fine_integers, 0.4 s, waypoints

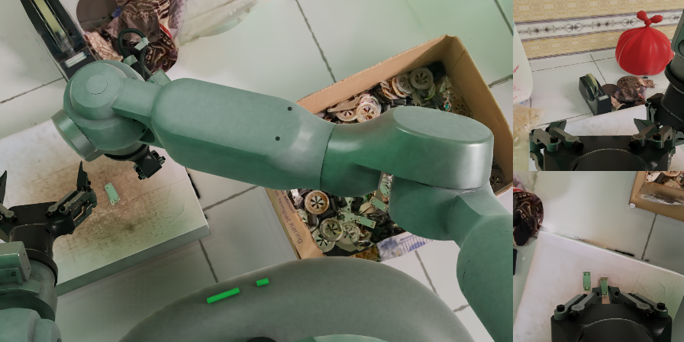R 412 91 125, 1 0 -100, -91 -42 -1, 10. L 411 209 238, 78 -13 -61, -15 -99 1, 97. Camera 130 3 1272, 19 -6 -98, -27 -96 0
41226,9136,12514,-26434,16859,-58,972,41139,20915,23828,27418,-2020,13505,9660

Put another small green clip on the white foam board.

41132,8555,14045,-26427,16864,3,2472,41139,20916,23828,27418,-2020,13505,9660
